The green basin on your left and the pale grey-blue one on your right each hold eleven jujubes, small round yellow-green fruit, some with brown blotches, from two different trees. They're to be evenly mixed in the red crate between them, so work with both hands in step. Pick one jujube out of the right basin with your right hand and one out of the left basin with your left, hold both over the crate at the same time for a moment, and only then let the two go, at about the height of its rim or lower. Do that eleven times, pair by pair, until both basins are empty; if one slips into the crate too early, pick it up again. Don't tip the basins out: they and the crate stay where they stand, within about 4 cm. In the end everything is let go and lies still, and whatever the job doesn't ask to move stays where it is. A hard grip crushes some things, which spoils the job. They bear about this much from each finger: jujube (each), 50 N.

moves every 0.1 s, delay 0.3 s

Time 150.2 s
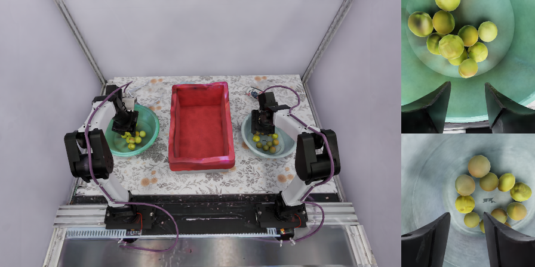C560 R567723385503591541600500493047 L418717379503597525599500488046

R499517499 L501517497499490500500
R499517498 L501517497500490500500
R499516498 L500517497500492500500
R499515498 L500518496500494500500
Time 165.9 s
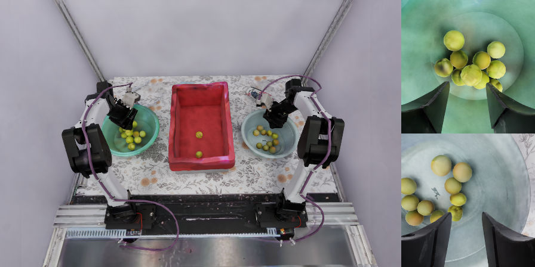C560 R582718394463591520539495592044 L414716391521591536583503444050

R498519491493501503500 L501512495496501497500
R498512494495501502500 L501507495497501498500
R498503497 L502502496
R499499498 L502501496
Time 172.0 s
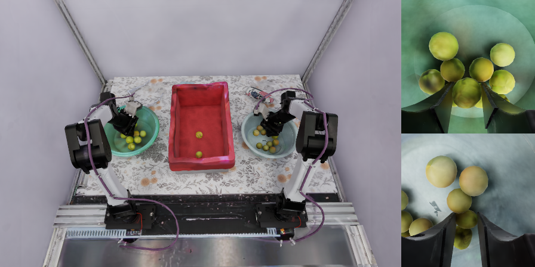C560 R581735391461591514540503592030 L414730389525591534582499443036

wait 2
R499488495 L504488499
R498476489 L509477499
R492455481500504502490 L521458499499497499490
R486436476500508503490 L531441502499496499490
R476426476500515507490 L541426508501493497490
R477446480499513507490 L534434515506495498490
R471452481497517510490 L535434515506492497490
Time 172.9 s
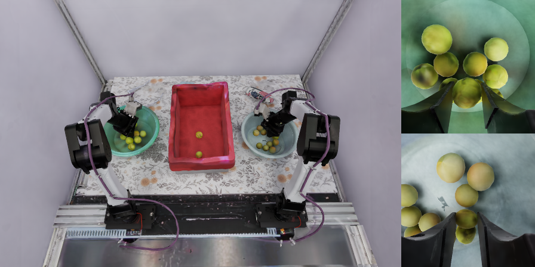C560 R581730388461591516541502591030 L415729386526593528584493446036

R463455485495520512490 L539437511504489496490
R453448487495524514490 L548431512503488495490
R461455492497519511490 L541442514506491495490
R459449498499521512490 L542444510504490494490
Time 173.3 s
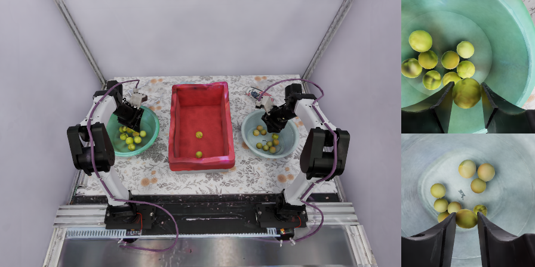C560 R575713384460589523552501585030 L425715386526593524587488452036

R458446501500524513490 L542445507502488494490
R455446501500525513490 L544444510502489494490
R454445501501523511490 L547450512504491494490
R462450502502523510490 L542464508501492494490
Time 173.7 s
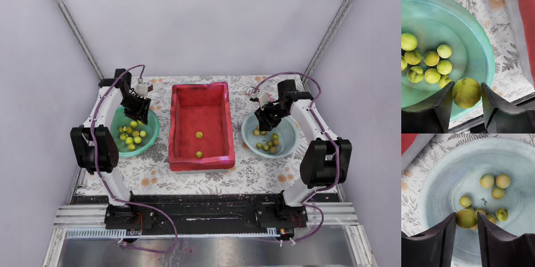C560 R564702380457586527566509574030 L437701387527593524591483462036

R465457502501523509490 L540472506500491495490
R464462500501523509490 L542472509502491495490
R474468503503518506490 L534476510505494496490
R471469504505518507490 L537477510505495495490
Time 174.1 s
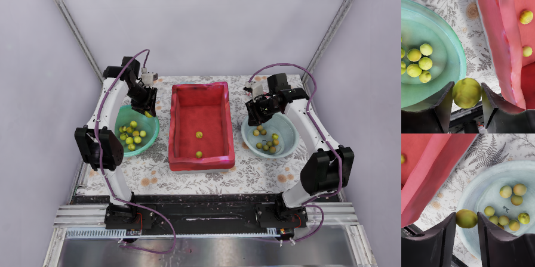C560 R550691379455583534577517561030 L448689388528593524594478472036

R469470506506519507490 L539478511505494495490
R460471504507520508490 L547480513505493495490
R454473502507520509490 L554482512505493494490
R455478502508522510490 L555487510505492493490
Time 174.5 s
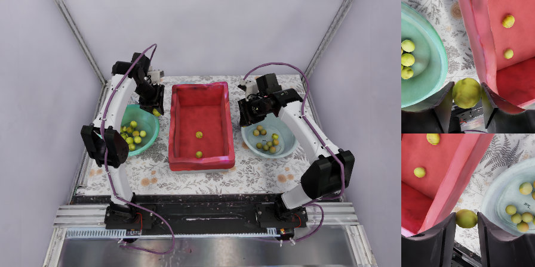C560 R541687375458583537585522548030 L457686387529593521595475481036

R457483503507524510490 L552491512505491493490
R459493503507525510490 L550497514506491493490
R460499503506525511490 L551501517507491492490
R463507504506525511490 L550506519509491491490
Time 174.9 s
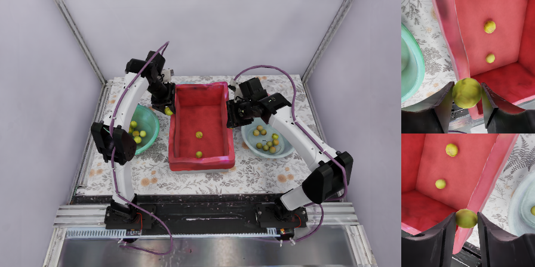C560 R527684371459581543590526536030 L469686387529594519596472489036

R465509507507525511490 L548512518508491491490
R468510509508523511490 L544515518508492492490
R471509512508521510490 L541510520509493492490
R475508514507518509490 L537506521511495492490
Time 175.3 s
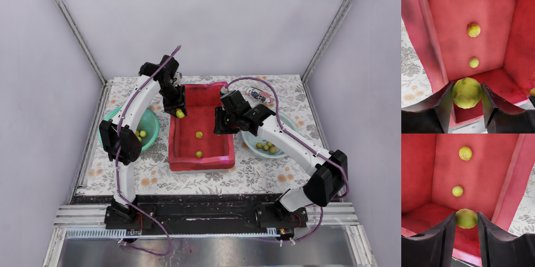C560 R515689366464579549593530520030 L480691386530594517595470500036

R482503516506514507490 L530501520511497493490
R485503515506510506490 L527500518511499494490
R486503512506507504490 L526498518511501494490
R486504510505505503490 L526498516511502495490
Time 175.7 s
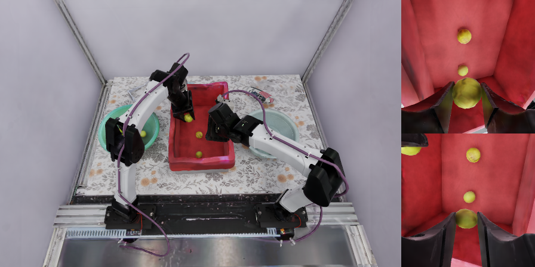C560 R508695364467576556593535507030 L488698386531594518594468508036

R486504509505504502490 L525499514510503495490
R487503509504504502490 L524498514510503496490
R489502510504504502490 L523497514510503496490
R488502509504503502490 L523497514510503496490
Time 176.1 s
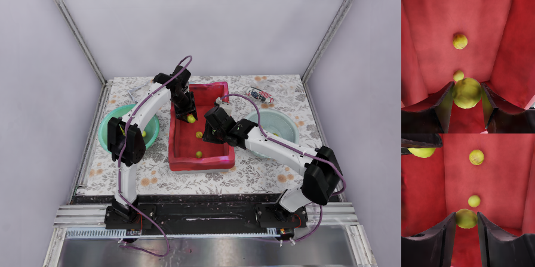C560 R505698364468575558593537503030 L490700387531593519594466510036

R489503509504503502490 L523497513510503496490
R490501508504503501490 L521496513510503496490
R492500509504503501490 L519494513509502496490
R494498509504503501490 L518492513510502495490
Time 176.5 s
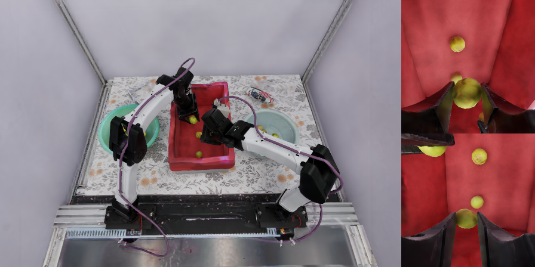C560 R503699364468574559593538503030 L492703388531593520594467510036

R495496510505503501490 L517491513510502495490
R495496510504503501490 L516490513510503495490
R495496509504502501490 L516487513510503496490
R496497508503502501490 L515487512510503496490
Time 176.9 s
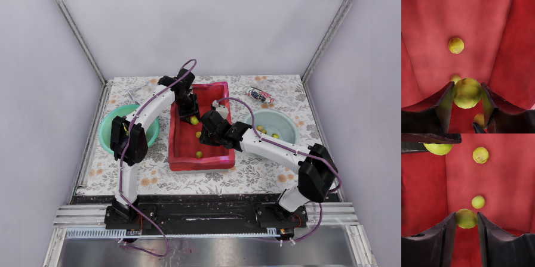C560 R502701364468575559593538502030 L493704388531593519594467510036

R496496506503501501490 L512488510508503496490
R497495504 L508488510507502497490
R497495503 L504490508505501498490
R498496502 L501491505503501498490
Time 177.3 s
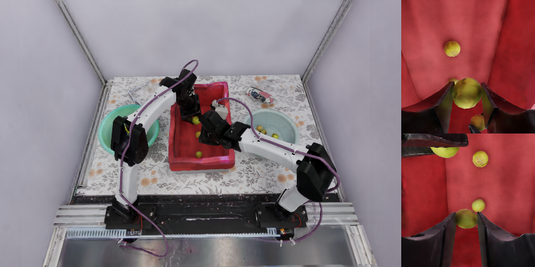C560 R502701365469573561593537502030 L496704389533592522593465508036

R499497501 L500493503
R499497501 L499495501
R499496501 L499496500
R499497501 L499497499
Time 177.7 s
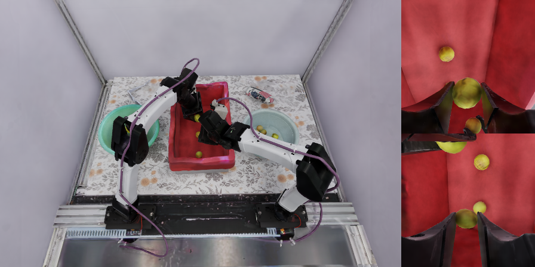C560 R501701366469572562593538502030 L498703391535590526593463506036

L499498499
L499499498
L499500498
L499499498
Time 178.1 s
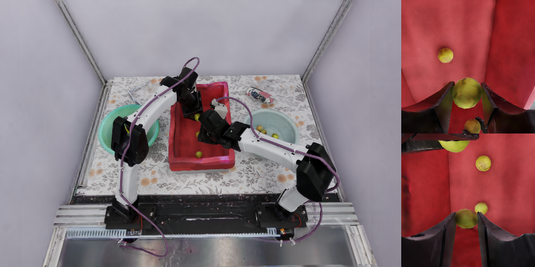C560 R501700366469572562592539502030 L498702391535590527593462504036

L499500498
L499500498
L499499498
L499499498
L499500498
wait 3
R500501498500500500515 L500499499500499500515
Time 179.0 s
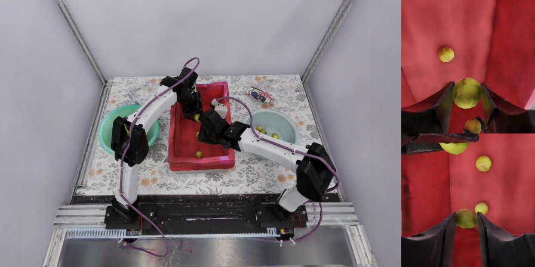C560 R501700366469572562592539502030 L498702391535590526593463505036

R500501499500500500515 L500499499500500500515
R500501499500500500513 L500499499500499500513
hold
hold
L500502500
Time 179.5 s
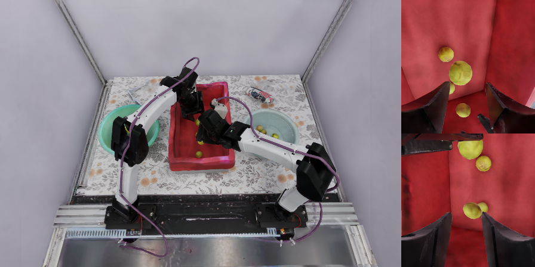C560 R501700366469572562592539502044 L498702391535590526593463504050

L499503500
R507490501 L493492501500500500500
R513479502 L487482502
R526461504498500498500 L476464504503501501500
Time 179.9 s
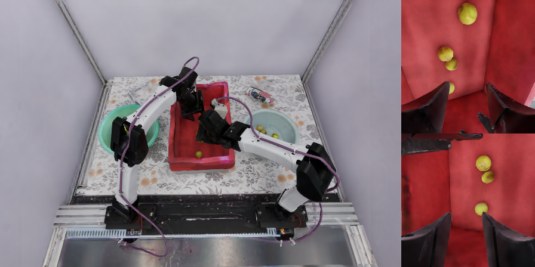C560 R501700366469572562592539502044 L498701391535590527593462504050

R536442507498499497500 L466446509506502501500
R545439508498499496500 L459446510507503503500
R549450504497498495500 L456455506506504504500
R539476495496496493500 L467477499503504505500
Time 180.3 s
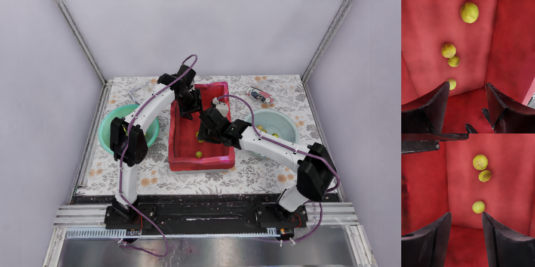C560 R503696367470573561593537501044 L495697391534590527593463505050

R538491493494496492500 L466492498500505506500
R539495495494495492500 L465496501501505507500
R544492500495496494500 L458496506502505507500
R549488504497497495500 L454495509504504506500
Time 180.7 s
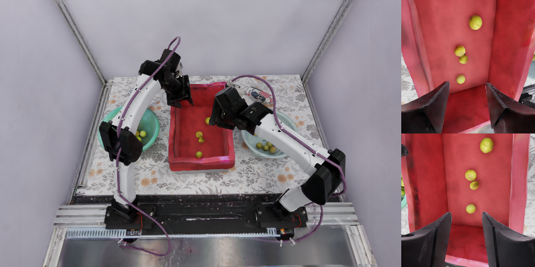C560 R515682372472574561593536499044 L484683395533588534593464502050

R547489502498496495500 L453496509504505506500
R545490501498495495500 L454497508505505506500
R544495501498495495500 L456503507504506507500
R544499502498495495500 L457510507503506507500
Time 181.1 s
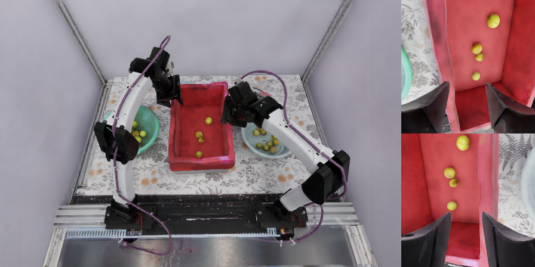C560 R526683374477579557595530497044 L474683396529590532595469500050

R542504501498495495500 L458517507502506508500
R541509500498494495500 L458521509502506508500
R538517498497494495500 L460524511503505507500
R537523498496494495500 L461525513504505507500
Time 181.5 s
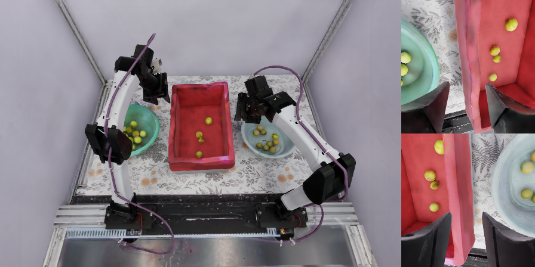C560 R541684378482582554597524496044 L459682398525590535597474497050

R534525500497495495500 L463526513505505507500
R532525503498495495500 L465527515506505507500
R531526505499495495500 L466528515506506507500
R531528507499495496500 L465529516506505507500
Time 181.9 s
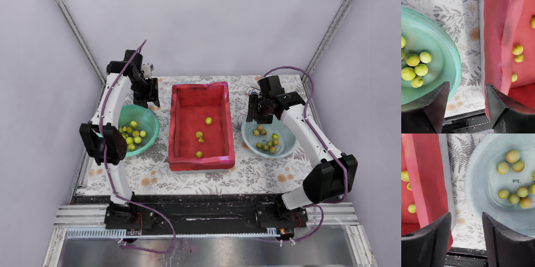C560 R554689379486585550598518496044 L447689398521592533598479495050

R532530508498495496500 L465529516506505507500
R532533508498495495500 L464529516506505507500
R531534508497495495500 L464529515506505507500
R530533508498495495500 L464529515506505507500
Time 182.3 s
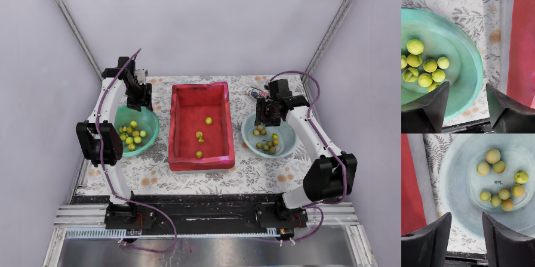C560 R562696380489587548599514497044 L439697399519592534598483491050

R531533509498496495500 L465532514505505507500
R531533509498496495500 L466534514505505507500
R521524506499496497500 L476526513504504506500
R519522506499496497500 L479529512503504505500
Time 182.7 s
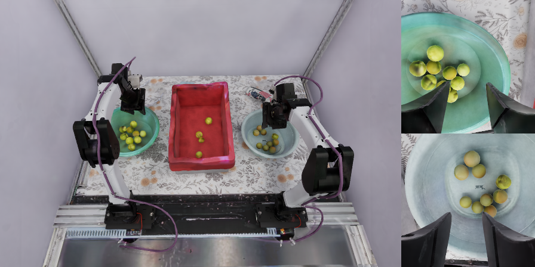C560 R574706383494589544600508498044 L427706401514592536599490488050

R517520505499497498500 L482530511502504505500
R518522505499497498500 L481535509501503504500
R514519502498498498500 L484532506499502504500
R511518500 L487531506499502503500
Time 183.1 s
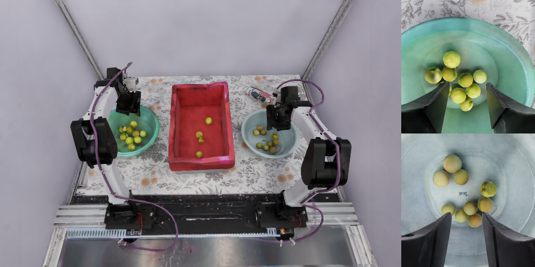C560 R581713385497590543600504499044 L421711403511591540599495485050

R509514501 L490531505498502502500
R510514501 L492533504498502502500
R510515500 L492533503497501502500
R508514499 L492532502497501501500
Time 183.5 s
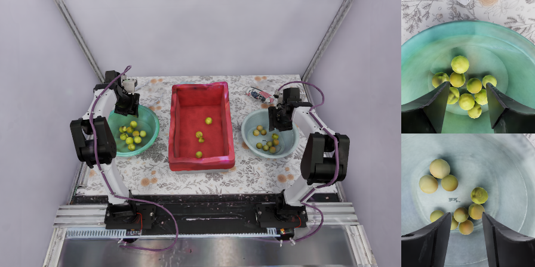C560 R585718386498591542600502500044 L417714404509590542599498484050

R507514499 L492530502497501501500
R506513499499498500500 L492530502497501501500
R506513499 L492530501497501501500
R504511498 L494528501497501501500
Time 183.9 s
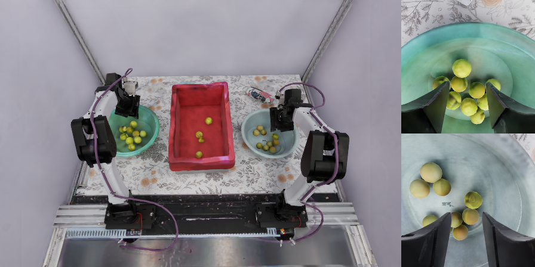C560 R587720387499591542600501500044 L417718405509590542598499483050

R503508497 L494525500497500501500
R502507497 L495523501497500501500
R501506497 L495522500496500501500
R501506496 L495522499496500500500
